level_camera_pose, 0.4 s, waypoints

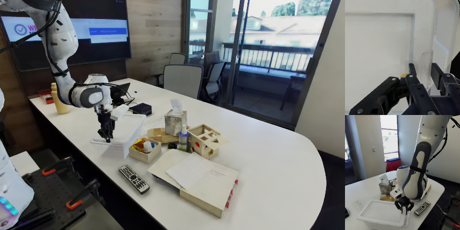R -338 527 804, 1 100 1, -18 1 -98, 28. Camera 650, 0 43 90, 100 0 0
R416632451501600501482501402028

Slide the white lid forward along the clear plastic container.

R415628450501600503481503402000
